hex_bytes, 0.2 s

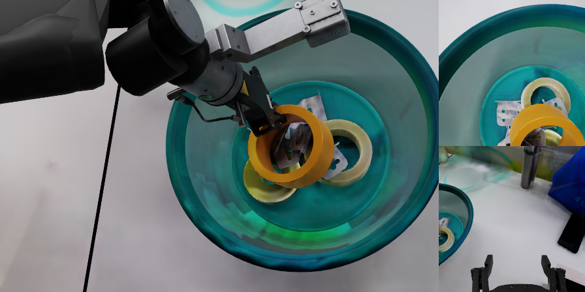R 251 473 167, -22 59 78, 96 -1 29, 70. L -111 647 268, 25 97 7, 25 0 -97, 12. Camera 724, -27 91 32, 96 28 0

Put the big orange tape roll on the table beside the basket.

800800800800800800000822802762800800800FFF
